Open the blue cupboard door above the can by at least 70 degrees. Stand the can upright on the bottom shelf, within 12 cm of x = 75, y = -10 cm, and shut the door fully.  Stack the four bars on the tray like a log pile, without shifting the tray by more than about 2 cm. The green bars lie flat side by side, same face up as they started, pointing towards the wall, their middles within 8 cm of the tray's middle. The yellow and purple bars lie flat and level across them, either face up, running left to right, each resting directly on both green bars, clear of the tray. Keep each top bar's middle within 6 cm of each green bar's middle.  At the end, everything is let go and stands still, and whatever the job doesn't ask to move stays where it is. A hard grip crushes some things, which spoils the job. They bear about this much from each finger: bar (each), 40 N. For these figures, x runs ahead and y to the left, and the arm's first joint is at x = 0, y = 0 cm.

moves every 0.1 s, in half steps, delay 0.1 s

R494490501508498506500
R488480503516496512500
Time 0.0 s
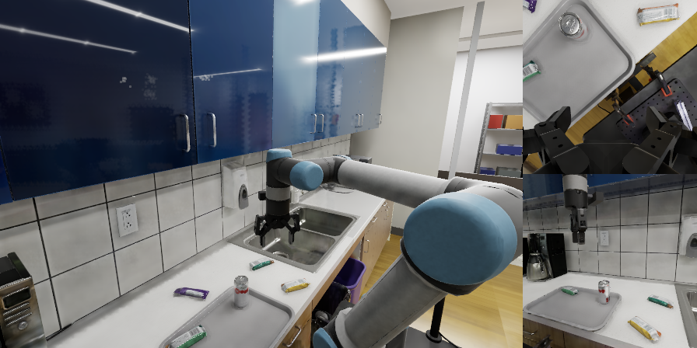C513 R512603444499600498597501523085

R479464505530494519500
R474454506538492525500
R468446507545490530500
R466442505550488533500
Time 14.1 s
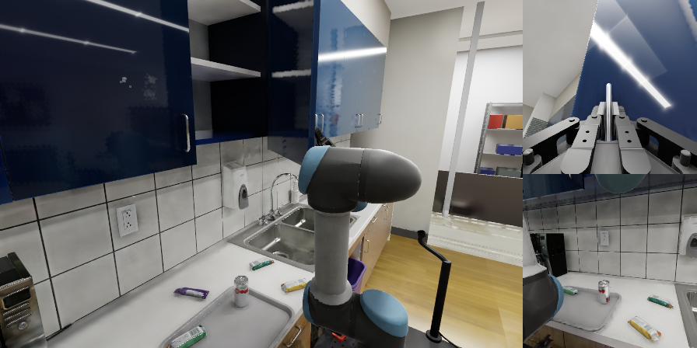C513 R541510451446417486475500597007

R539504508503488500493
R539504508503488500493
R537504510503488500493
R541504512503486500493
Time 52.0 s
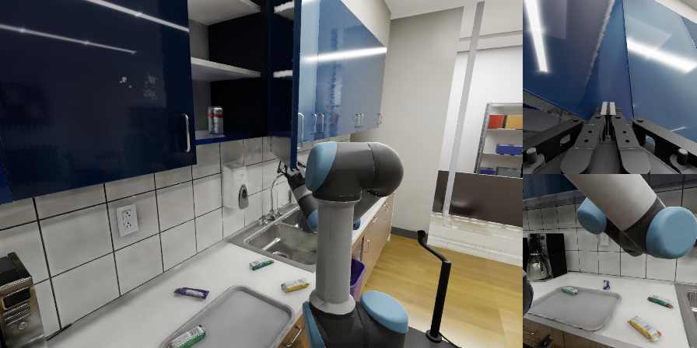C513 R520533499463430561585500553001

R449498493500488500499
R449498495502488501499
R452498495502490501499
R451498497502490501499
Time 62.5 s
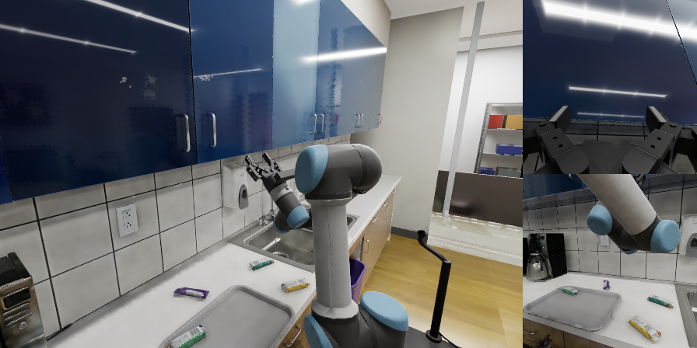C513 R492537500447434554572500570085

R436600496453500449500
R433626484449496444500
R432650468446492439500
R433670452445486436500
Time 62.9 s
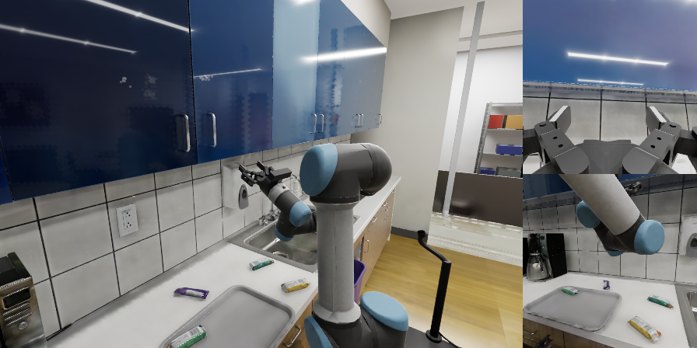C513 R486547500437457565572499569085

R439686434444482435500
R446696417445478436500
R457698402448476438500
R467692392452474443500
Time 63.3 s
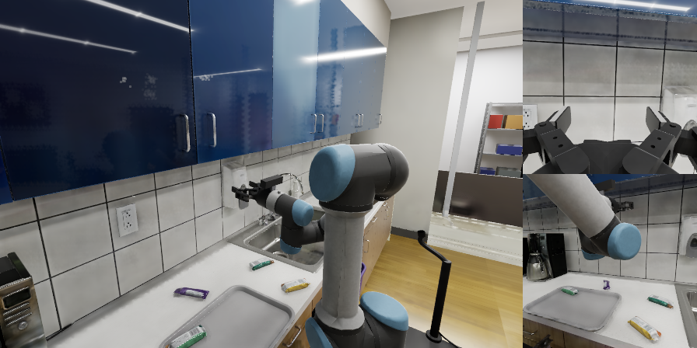C513 R478569494426491567567497574085

R475680391456472451500
R483658394462474458500
R488632407467478467500
R493596428476482475500
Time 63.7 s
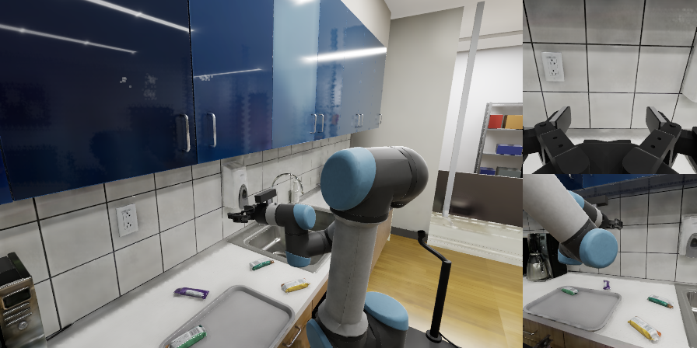C513 R475590482421520557558498581085

R496562450484488484500
R497536470491492491500
R497520483495496496500
R497510490
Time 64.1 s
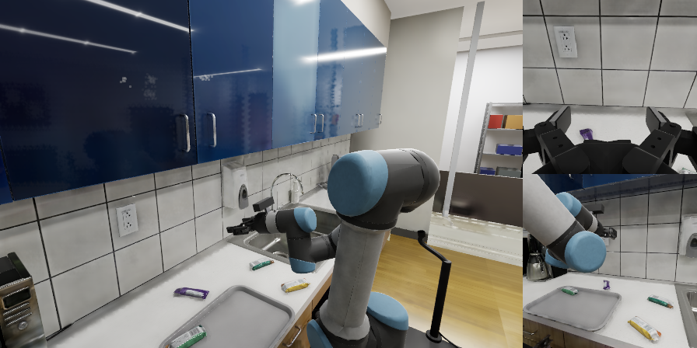C513 R475599475419530551553500585085

R497506493
R498504496
R498504496
hold
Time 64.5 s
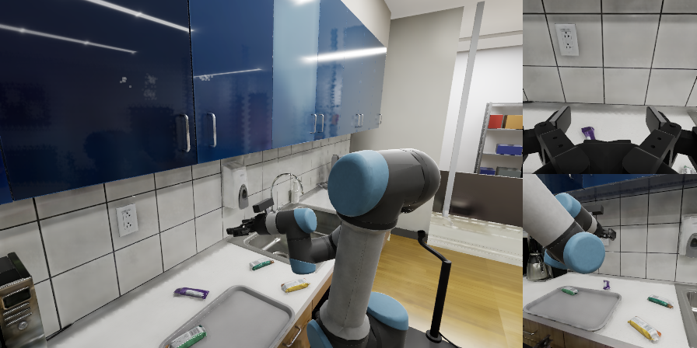C513 R474600474419531550553500585085

hold
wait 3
R498502503500500497500
R488512503500498493500
R474526506499494484500
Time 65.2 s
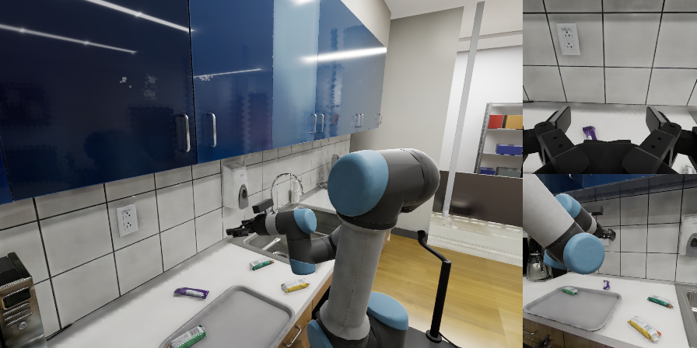C513 R474600474419531550553500585085

R455544507496488475500
R439566506496482465500
R421586500495476452500
R408606488495468442500
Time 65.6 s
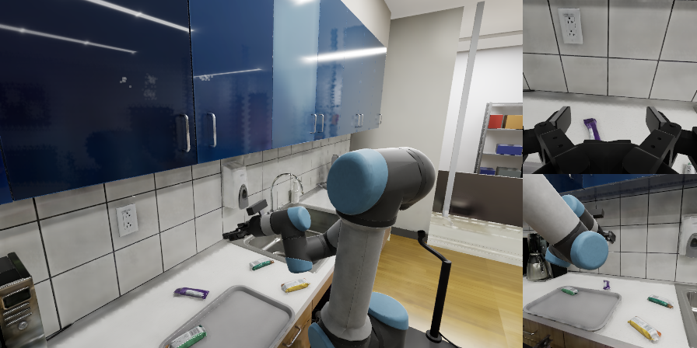C513 R470606474420539546549497587085

R397624472496460433500
R392640452498452424500
R391650429500442418500
R396658408500434414500
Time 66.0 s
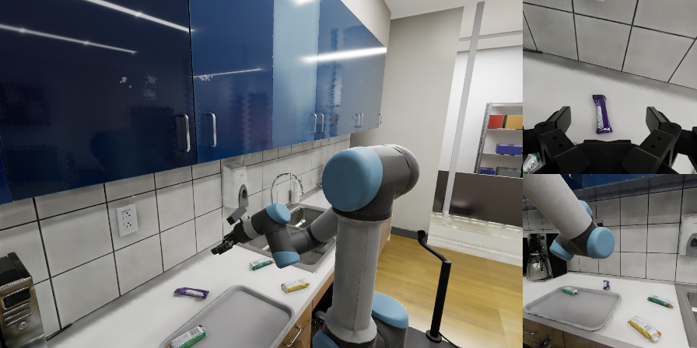C513 R458620471428561533533488594085

R406658388503426411500
R419654373505420410500
R436646360504416412500
R454632356505412415500
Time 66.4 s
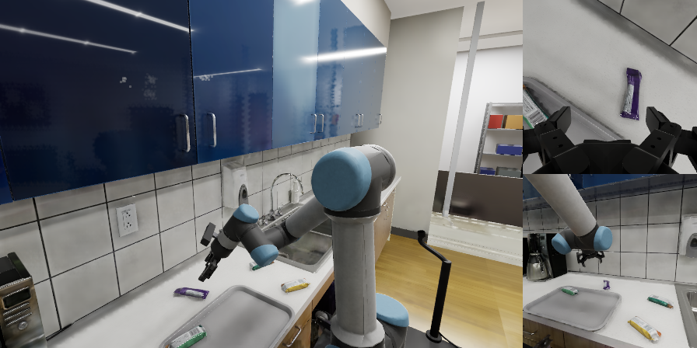C513 R446640459448584515499482598085

R468618356506412420500
R483600362505416425500
R492582374504422434500
R499566391504430444500
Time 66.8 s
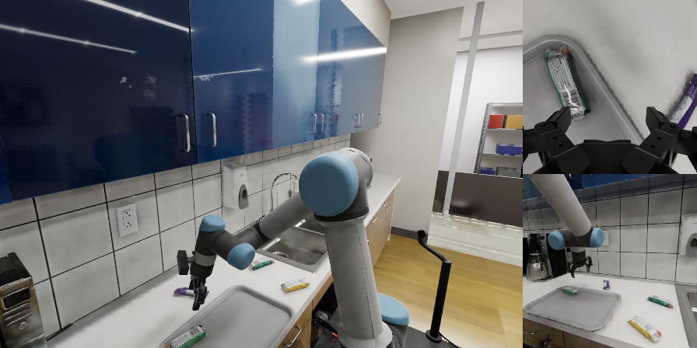C513 R441655441476597502459488590085

R503548411503442455500
R504532436502458467500
R504518461501472478500
R501510478501484488500
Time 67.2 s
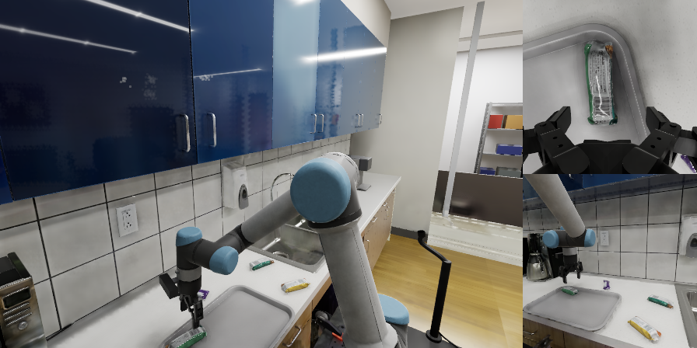C513 R442662430496600500436498577085

R499504492500492493500
hold
hold
R499498502
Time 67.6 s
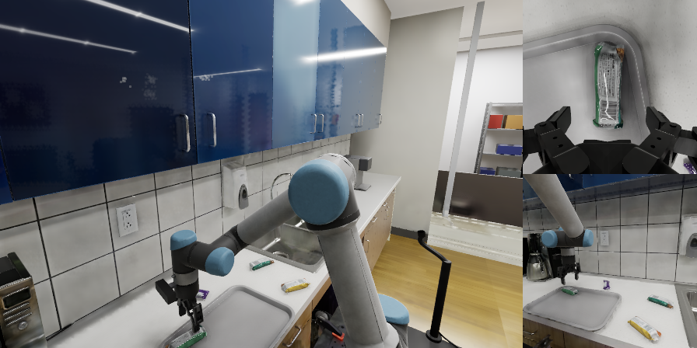C513 R442663428500600500433500574085

R499496502
hold
hold
hold
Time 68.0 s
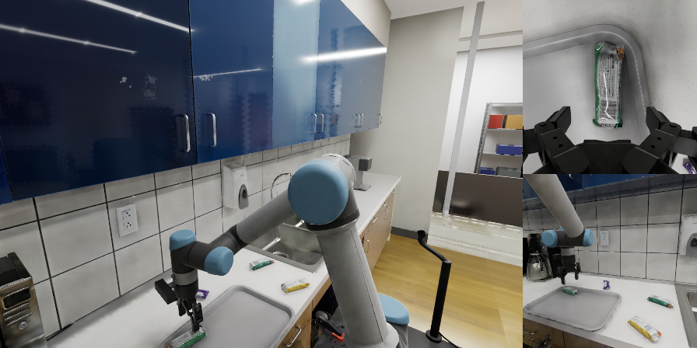C513 R442663428501600500432501574085

hold
hold
R498512499500502500472
R500524497500502500472
R499536494500504500472
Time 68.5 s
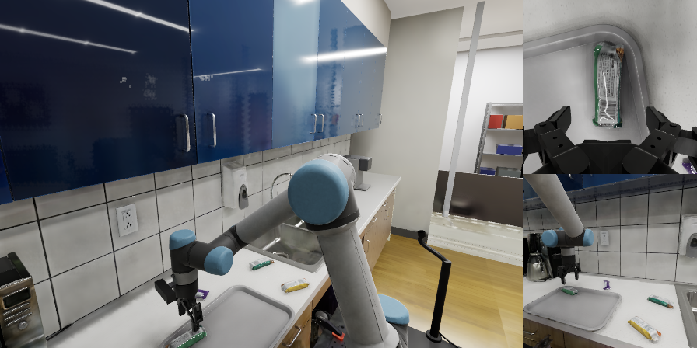C513 R442663428501600500432500574085

R500544493500506500490
R503550492500506500482
R504552491500506500500
R504554491
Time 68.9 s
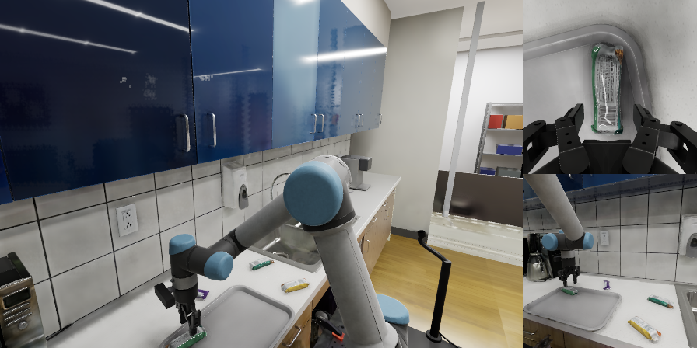C513 R441667427500600500434500575057

R504554491500506500500
R504544491
R505536494
R504528495
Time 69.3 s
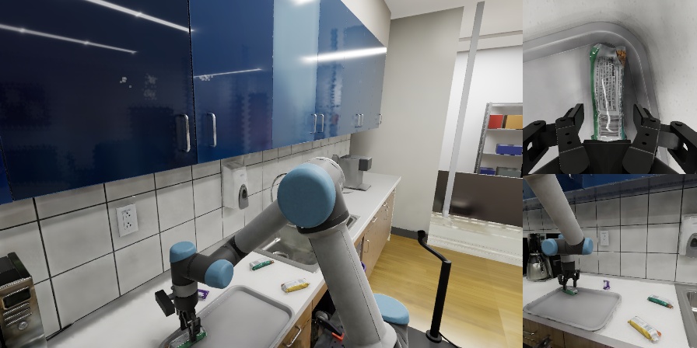C513 R441672427500600500435500576057

R505522496
R505516496
R504512498
R504510498
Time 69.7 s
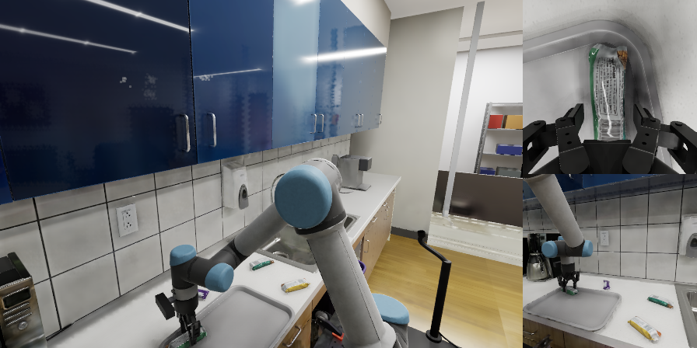C513 R441674426500600500436499577057

R504510498
R504508498
R504506498500500500460
R503504500500500500460
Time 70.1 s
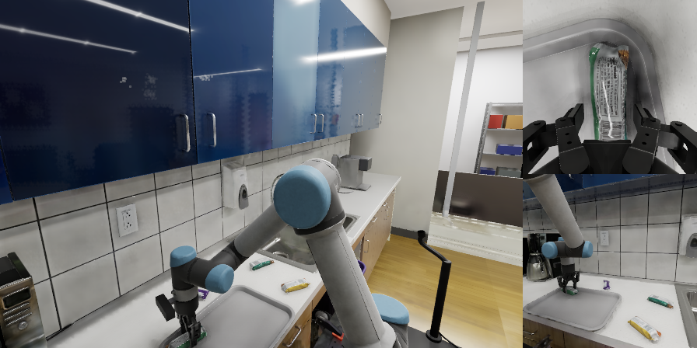C513 R441675426500600500436500577057

R501500498500500500460
hold
R500498500500500500460
R500498500500500500467
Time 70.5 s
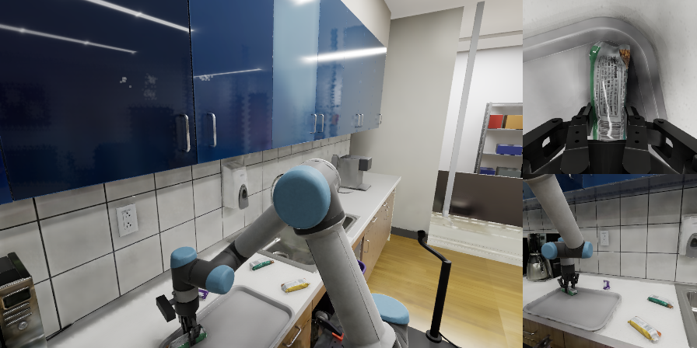C513 R442676426500600500436500577032

R499498502500500500469
R499498502500500500469
R499498502500500500469
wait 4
R500478500
R500458500
R499428502
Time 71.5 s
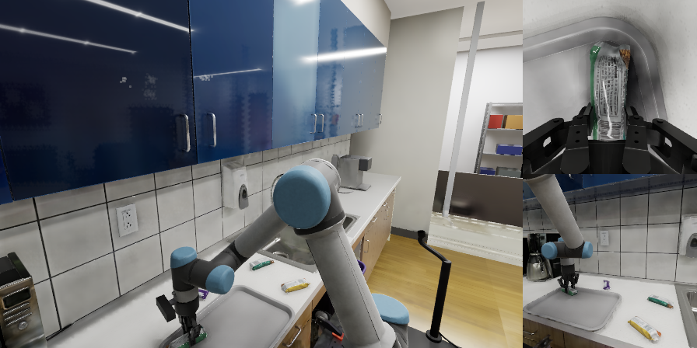C513 R442676426500600500436500577031

R496402502
R496414502
R496434502
R496456502
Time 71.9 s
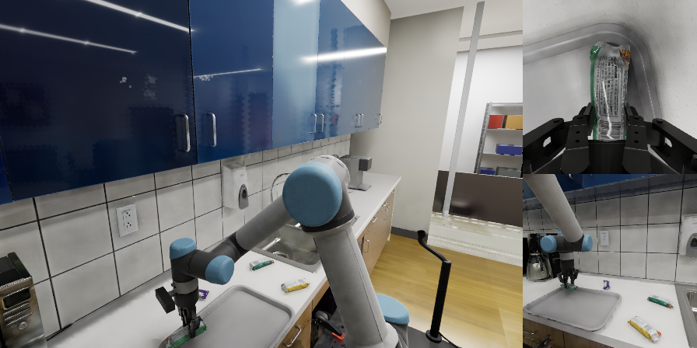C513 R442668426501600500436501577031

R495474504
R493482503
R493488503
R496492502
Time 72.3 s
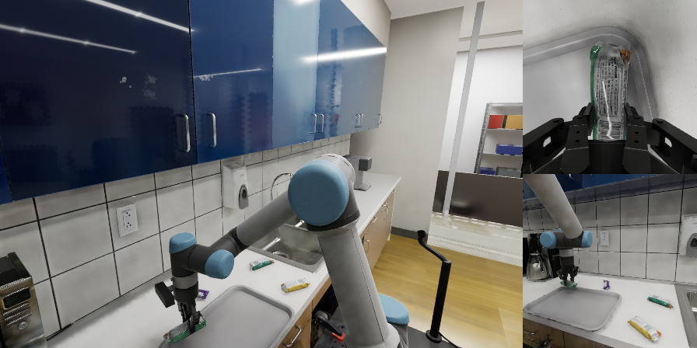C513 R442664426501600500436500577031

R497496500
hold
hold
R500504500
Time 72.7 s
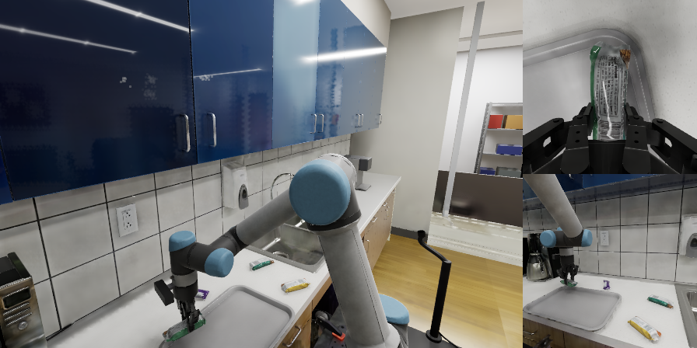C513 R442663426500600500436500577031

R500504500
R500504500
R500504500
R503504500
R503504500
R503504500
R503504500
R503504500
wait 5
R502500501500502500490
R508500503500510500490
R518502506500522500490
R530502507500536500490
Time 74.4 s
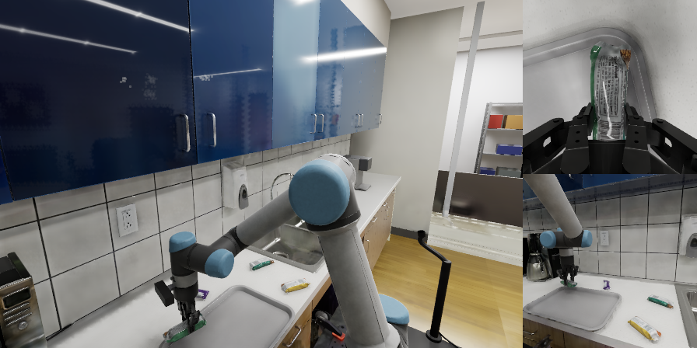C513 R442664426500600500437500577031

R542502510500552500490
R553502511500566500490
R562504513502578501490
R572506513502586501490
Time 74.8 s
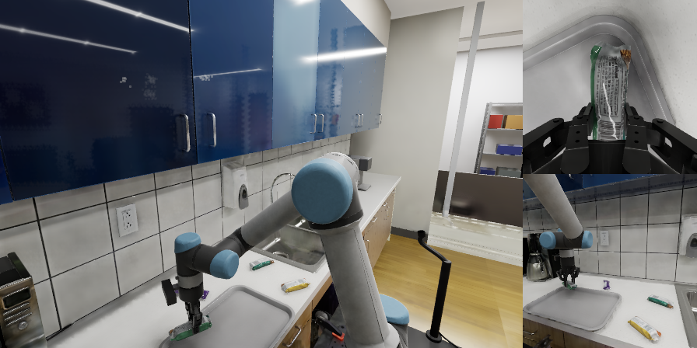C513 R447665427501600500453501588031

R578506512500594503490
R582508510500598503490
R585508509500600503490
R584508506502600501490
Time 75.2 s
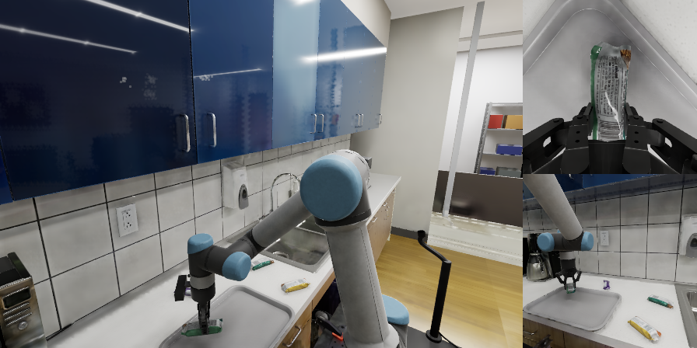C513 R456666428501600500489500599031

R581508504500596500490
R575508502500592500490
R568508502500584500490
R559508500502572501490
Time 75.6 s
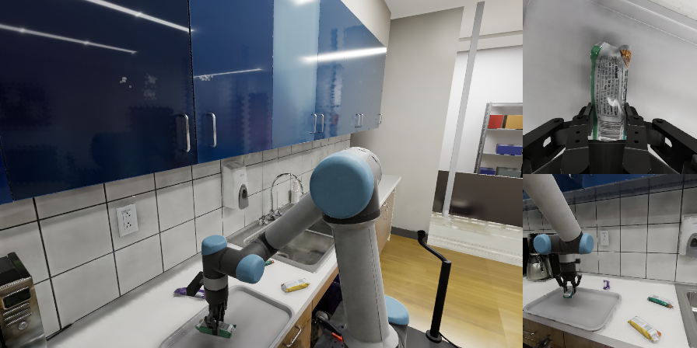C513 R466668429501600500529500596031

R547506499502560501490
R534502500500544503490
R522500501500528503490
R512498501500516503490
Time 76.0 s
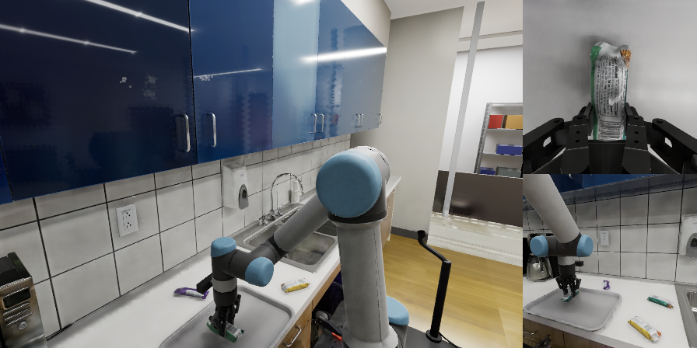C513 R472669428501600500553500585031

R506496502502508501490
R502496501
R499494502
R499496502
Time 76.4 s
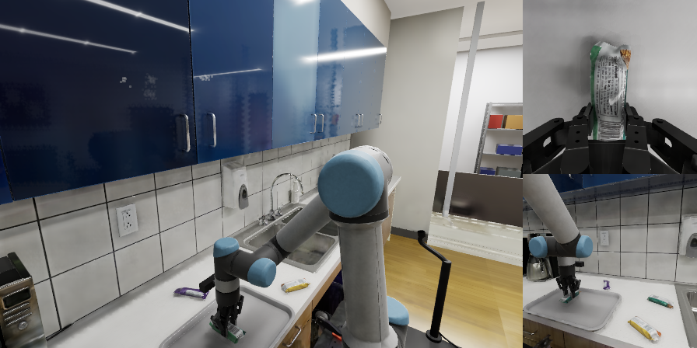C513 R474669428501600500557500582031

R499496502
hold
hold
hold
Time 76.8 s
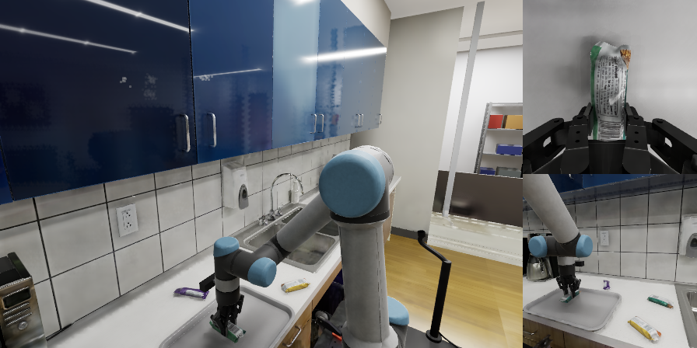C513 R474669429500600500557499582031

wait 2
R498512499
R498524499
R498536499
R501536498
R501534498
R502528497
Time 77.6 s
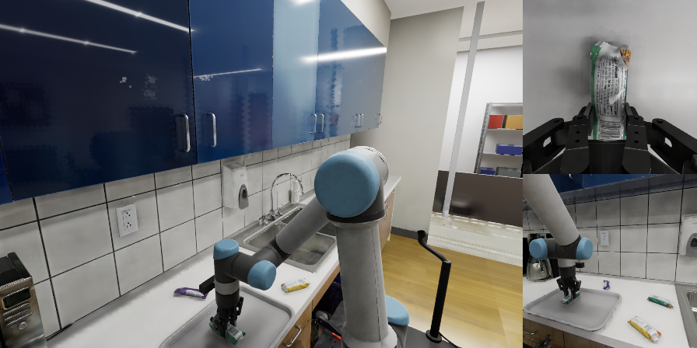C513 R473671429500600501557499582031

R502522497498500499521
R502518497498500499521
R502514497498500499521
R502512497498500499521
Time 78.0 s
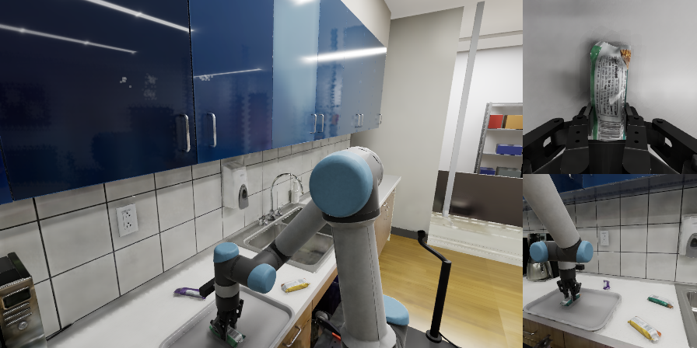C513 R473674429500600501557499582031

R502480497498500499521
R502452497498500499506
R502422497498500499533
R501400498500500500533
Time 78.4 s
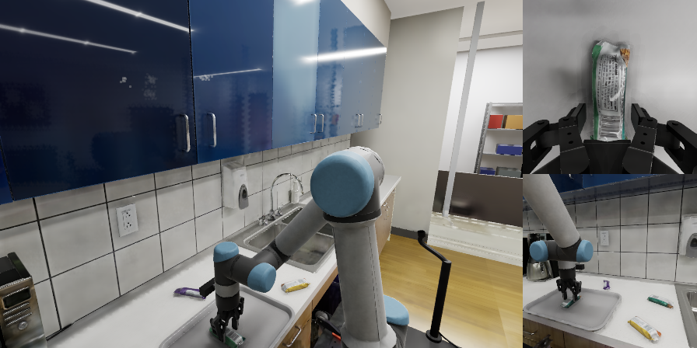C513 R473672429501600500557499582052

R500416500499500502533
R500440500499500502533
R500464500499500502523
R500482500500500500508
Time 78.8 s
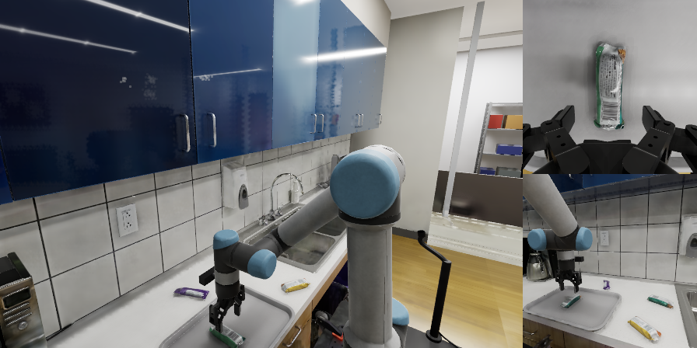C513 R474662428500600500557500582081

R499490502
R497496500
hold
hold
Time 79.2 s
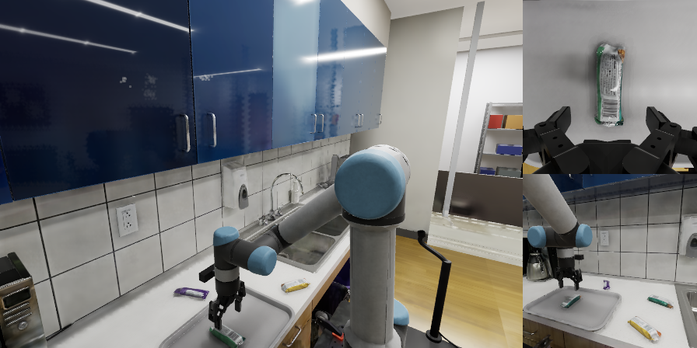C513 R474660428500600500557500582085

hold
hold
R501504498
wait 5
R502502501
R499500512500496500500
R496500526500492500500
R492498546500486500500
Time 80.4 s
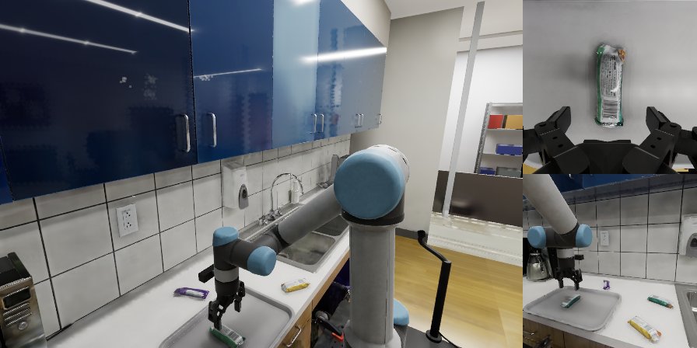C513 R473661429500600500557500582085

R486496567500480500500
R484494587500474500500
R484492607499468502500
R486492625499462502500
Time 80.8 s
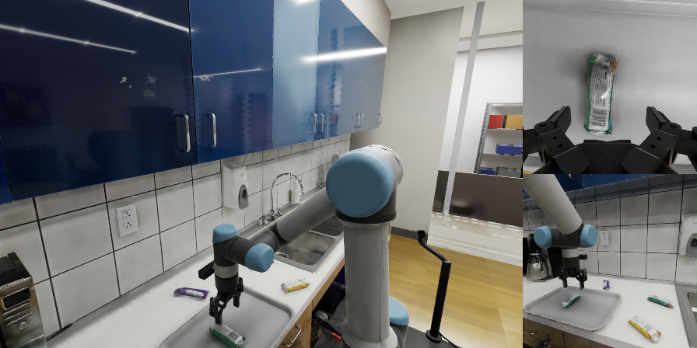C513 R472661435501600500550500587085

R489492642499458502500
R493494657500454500500
R499494672500452500500
R507496682500448500500
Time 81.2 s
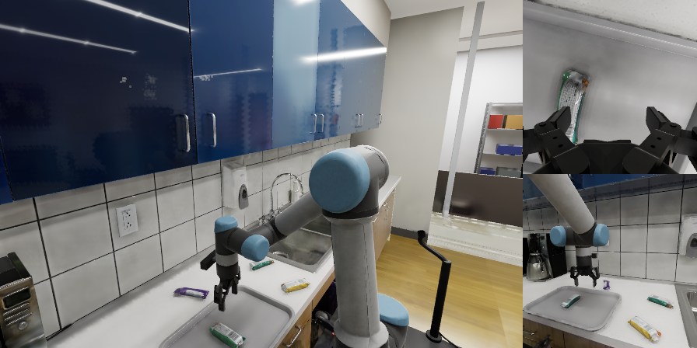C513 R471660451500600500535500594085

R517496692500446500500
R528498697502444501500
R537500702502444501500
R548502704502442501500
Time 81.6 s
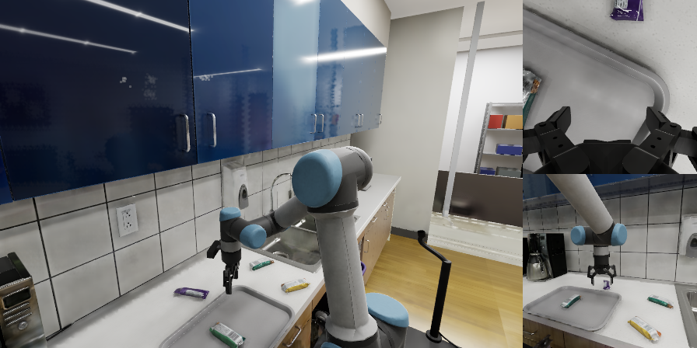C513 R472660473500600500513500599085

R559502702500442500500
R568504700500444500500
R576506693500444500500
R582506684500446500500
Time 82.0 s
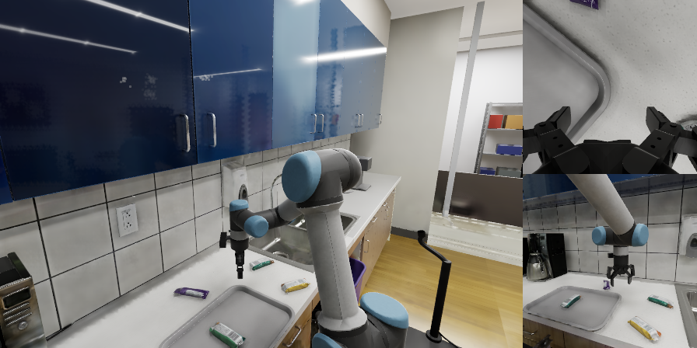C513 R479661497500600500489500599085

R586508675500450500500
R588508662500452500500
R587508649500456500500
R585508632500460500500
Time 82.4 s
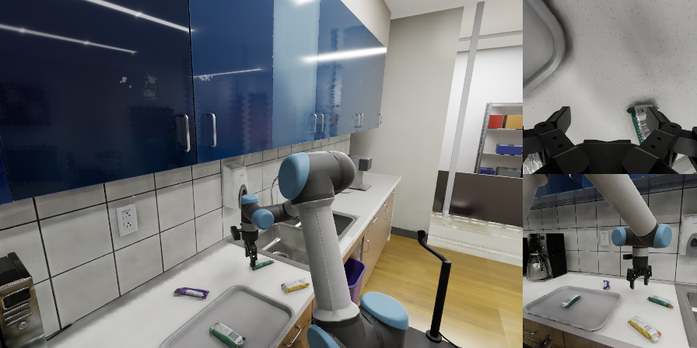C513 R488662517500600500467500595085

R579506616500466500500
R570506597500470500500
R557504578500476500500
R542502558500484500500
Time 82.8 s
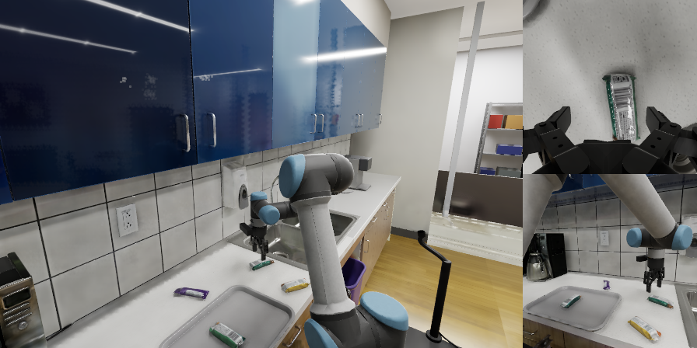C513 R497663531500600500453500588085

R529500538500490500500
R517498524
R511498515
R507498510
